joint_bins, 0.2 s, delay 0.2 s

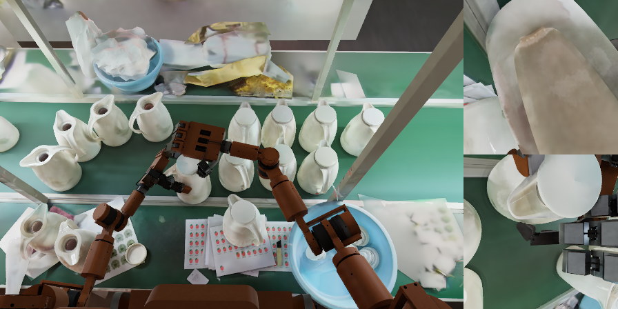R joints 154 -105 -113 -22 107 54 -108, 546 113 221, 1 -9 -100, -91 -42 3, 47, tips -128 -46 138, -170 -121 119, -120 -131 129, -98 -156 116. L joints -92 -77 -83 78 46 28 65, 520 141 126, -49 -77 -42, 76 -13 -64, 89, tips -127 31 147, -188 154 115, -162 182 115, -131 203 105. Camera 27 -47 1271, 47 2 -88, 1 -100 -2

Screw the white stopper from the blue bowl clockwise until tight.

115 131 125 101 118 111 143 102 128 128 128 128 128 128 128 128 128 128 128 128 128 128 128 128 128 128 129 184 128 128 128 128 128 128 128 128 128 128 128 128
